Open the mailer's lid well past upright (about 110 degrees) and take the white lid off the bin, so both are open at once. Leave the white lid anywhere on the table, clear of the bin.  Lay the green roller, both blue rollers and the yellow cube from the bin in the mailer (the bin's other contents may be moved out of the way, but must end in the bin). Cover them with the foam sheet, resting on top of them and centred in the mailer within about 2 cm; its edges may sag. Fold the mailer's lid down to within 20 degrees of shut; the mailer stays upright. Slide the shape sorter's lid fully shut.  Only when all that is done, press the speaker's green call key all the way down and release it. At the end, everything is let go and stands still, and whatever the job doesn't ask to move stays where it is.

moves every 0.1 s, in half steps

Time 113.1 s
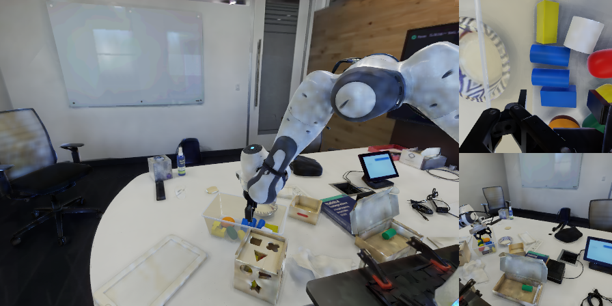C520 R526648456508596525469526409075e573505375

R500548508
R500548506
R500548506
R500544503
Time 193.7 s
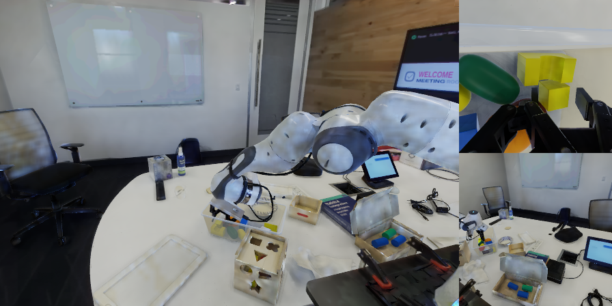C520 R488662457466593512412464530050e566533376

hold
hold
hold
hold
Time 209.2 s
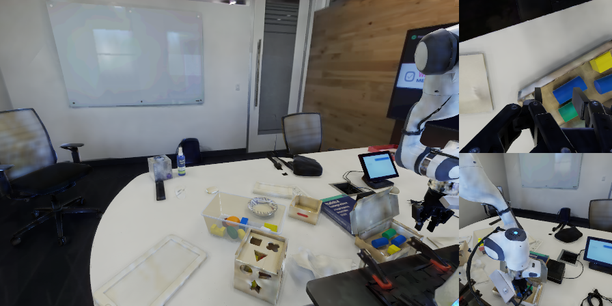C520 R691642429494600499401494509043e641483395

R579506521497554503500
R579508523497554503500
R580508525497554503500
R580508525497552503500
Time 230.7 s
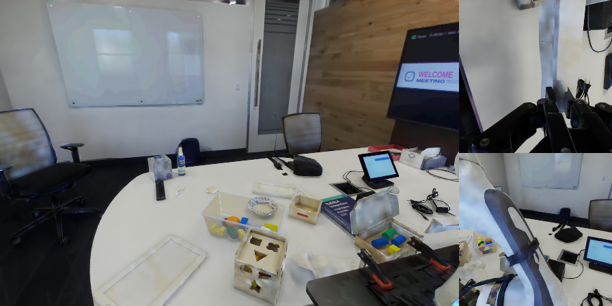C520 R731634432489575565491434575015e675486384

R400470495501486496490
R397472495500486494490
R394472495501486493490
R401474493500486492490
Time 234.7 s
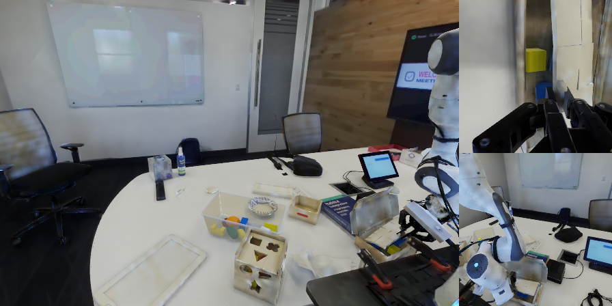C520 R671650430481591536459459582015e649484395

R506514477485498490490
R504510482487500493490
R500506486490500493490
R500502489492500494490
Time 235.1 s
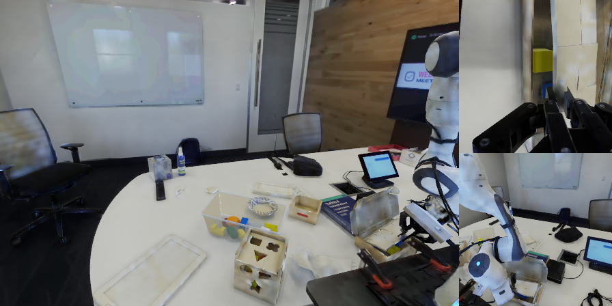C520 R671652429482593533458462583015e649485396

R500500489492500494490
R500500489493498493490
R499500487494498494490
R494500491496498496490
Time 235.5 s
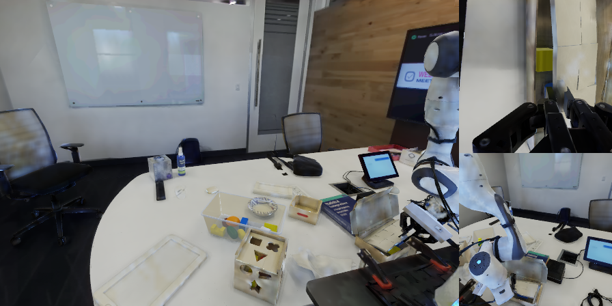C520 R672652428484594531457465583015e648485396

R494500494
R496500496
hold
hold
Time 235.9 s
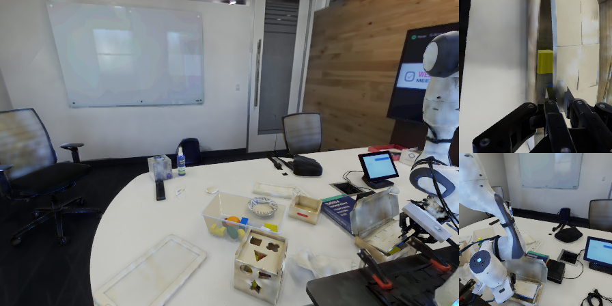C520 R671652428484594530456466583015e648486396

hold
hold
hold
hold
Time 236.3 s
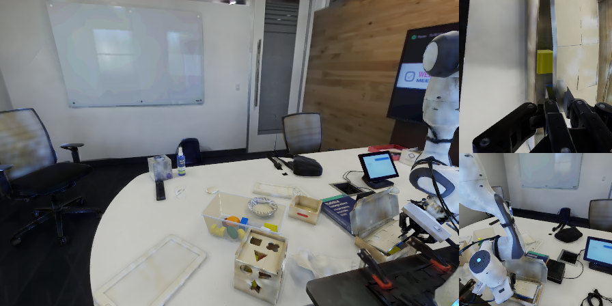C520 R671652428484594530457466584015e648486396

hold
R501494496500500500522
R503492492499500499522
R506482489496500499522
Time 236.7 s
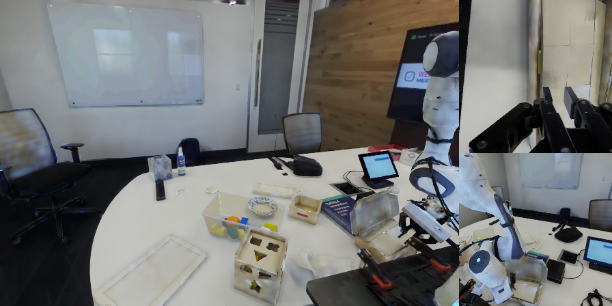C520 R672652427485594529457467584027e648485396

R507472487496500499514
R506446489494500497505
R504422490493500499500
R490392515487500496500
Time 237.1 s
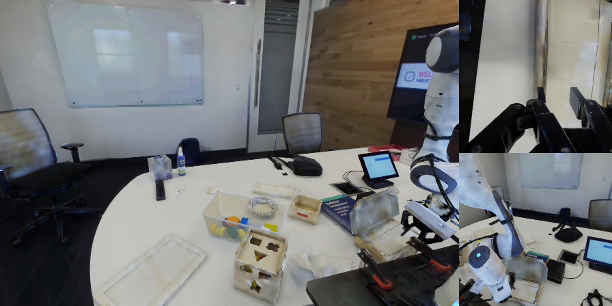C520 R673648425487596524456472585036e647482393

R478380535485500493500
R474394542489500494500
R467404544489500494500
R470422529490502496500
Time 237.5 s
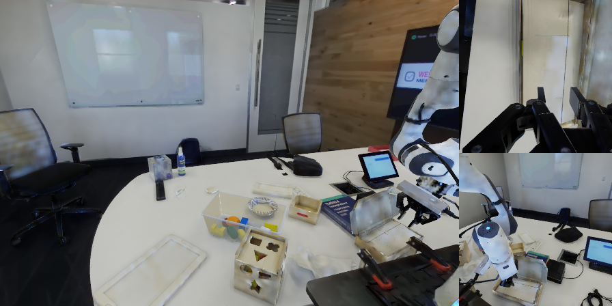C520 R671634433491598518454480586036e642473385

R473424529486502494500
R476432521487504496500
R471422531483504494500
R470434518484504498500
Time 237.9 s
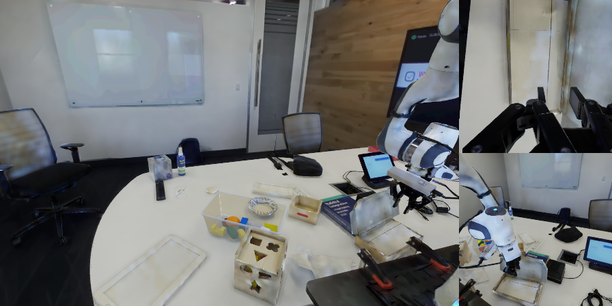C520 R669624440497599512453488587036e636468379

R463418528480504497500
R463416528479504498500
R466412534477504497500
R479436521483506500500
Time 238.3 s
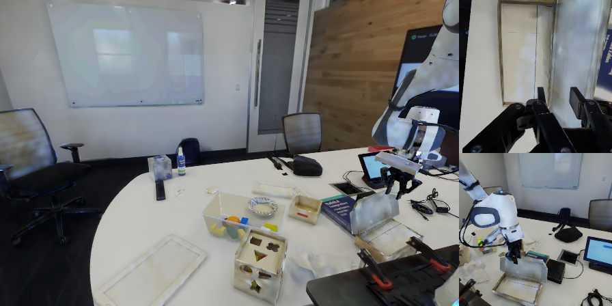C520 R663613447500600505452496588036e631464372

R493462504487506501500
R506484489490504501500
R510494482490504501500
R509494483492502500500
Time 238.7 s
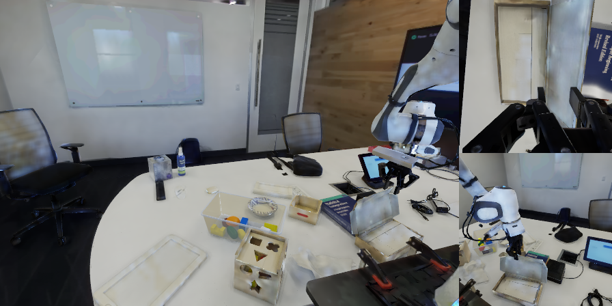C520 R662611448500600503453497588036e630463370

R507494485492502500500
R504494490493502501500
R500494494
R499494499
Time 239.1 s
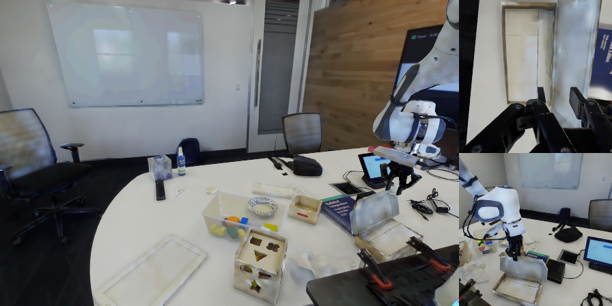C520 R663610446500600500454500589036e631463370

R499496501
hold
hold
hold
hold
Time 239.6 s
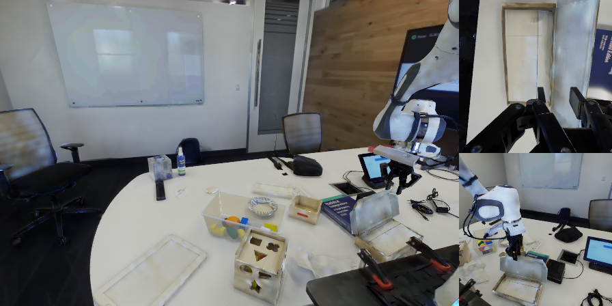C520 R663610446500600500454500589036e631463370

R487502527500500500464
R473504552500500500464
R473506555501500499467
R467518569501500499476
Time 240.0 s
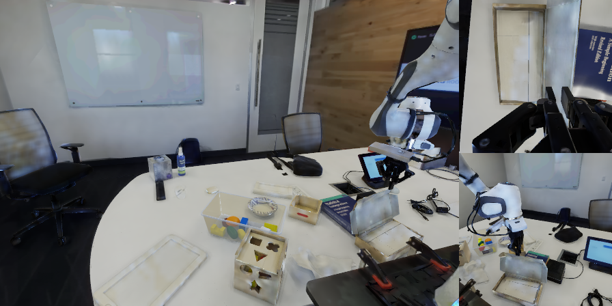C520 R660608452499600501454499589011e630464371

R464532575499502499485
R461540586499502499494
R472540569
R477554568
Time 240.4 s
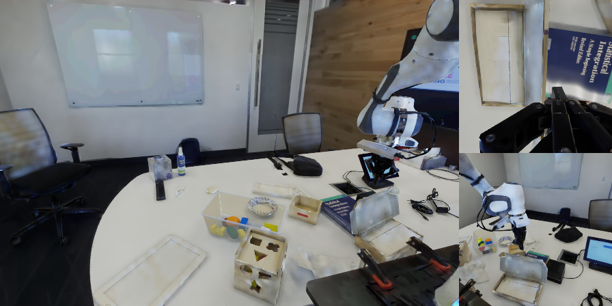C520 R654609462500600501453499588000e625468377

R477566568
R474572570
R491586540
R508600506
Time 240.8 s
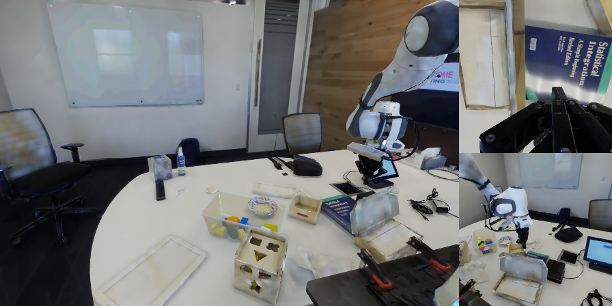C520 R650616469500600501454500589000e621473384

R530580465
R544554442
R539530445
R537514433
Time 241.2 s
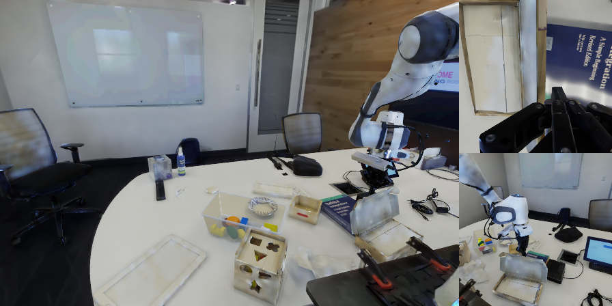C520 R655623463501600498455502589000e622476387

R536504423
R529500430506498503500
R533510423
R535522418
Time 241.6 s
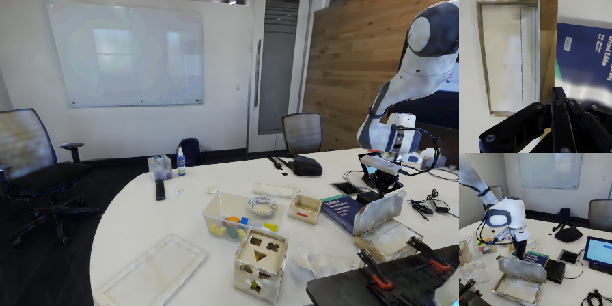C520 R660623454500600498455502590000e625473384

R532526427
R533536425
R533542425
R529538435
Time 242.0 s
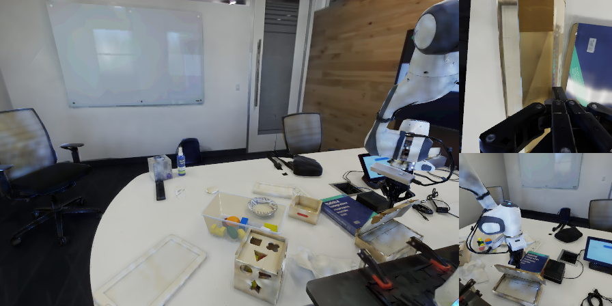C520 R664628444500600498456502590000e628472384

R529552438
R527564442
R526562452
R529576455
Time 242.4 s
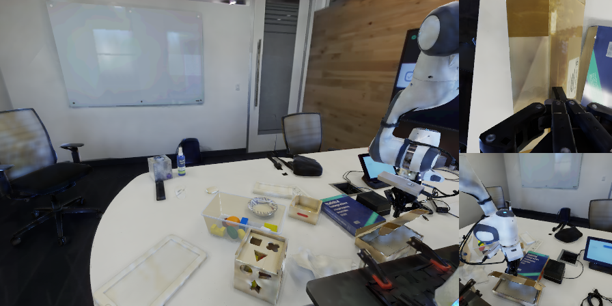C520 R666633438498600500456499590000e632474386

R527582459
R524578465
R523576472
R520570480
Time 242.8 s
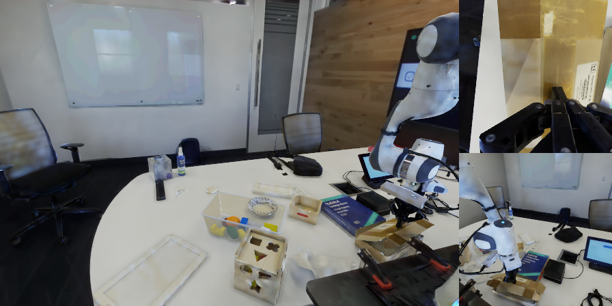C520 R668642433498600500455499589000e637479392

R517566486
R516554487
R516550487
R514544489
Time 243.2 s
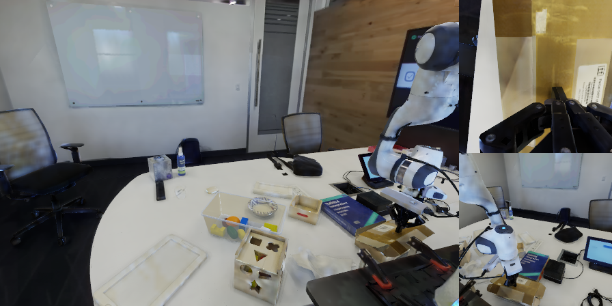C520 R669647432498600500455499589000e640483395

R513542487
R511542486
R513542485
R513544485
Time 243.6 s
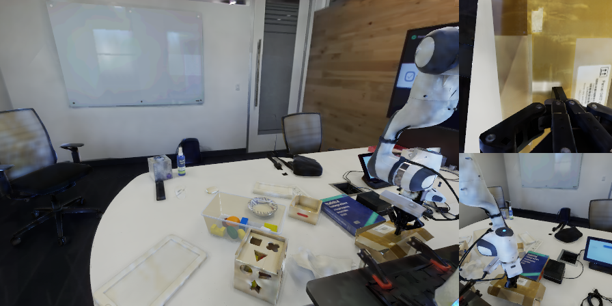C520 R669650433498600500455499589000e642485397

R513538485
R510532485
R510526485
R509522486
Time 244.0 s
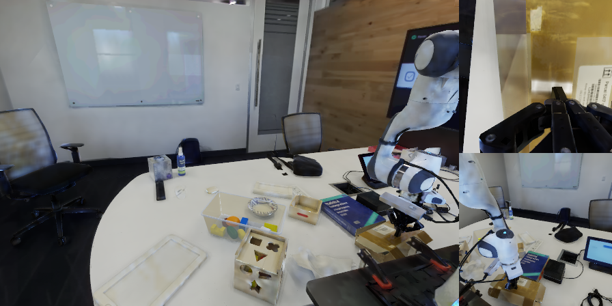C520 R670652433498600500455499589000e643487398

R509520486
R509520483
R507520485
R506516489
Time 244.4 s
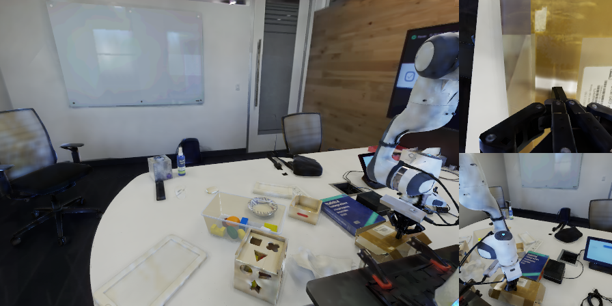C520 R670654431499600500455500589000e644488399

R504508496
hold
R500496503
R497496503
